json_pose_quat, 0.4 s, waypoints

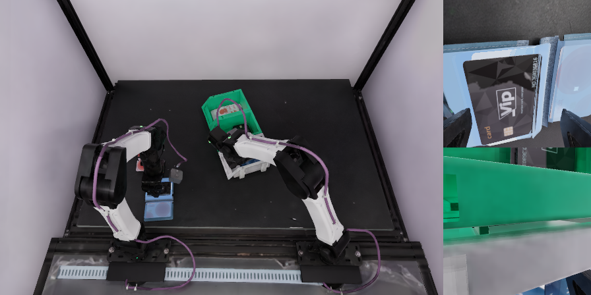R 355 -45 30, 43 -26 -87, 29 -87 41, 68. L 219 273 39, -27 2 -96, -96 -6 27, 68. Camera -170 11 970, 51 3 -86, 2 -100 -2
{"right": {"position": [0.355, -0.045, 0.030], "rotation": [0.176, 0.947, 0.188, 0.190], "gripper": 0.068}, "left": {"position": [0.219, 0.273, 0.039], "rotation": [0.087, 0.719, -0.681, -0.108], "gripper": 0.068}}

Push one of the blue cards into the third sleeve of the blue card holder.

{"right": {"position": [0.352, -0.043, 0.030], "rotation": [0.166, 0.951, 0.189, 0.180], "gripper": 0.070}, "left": {"position": [0.211, 0.270, 0.041], "rotation": [0.118, 0.717, -0.678, -0.113]}}
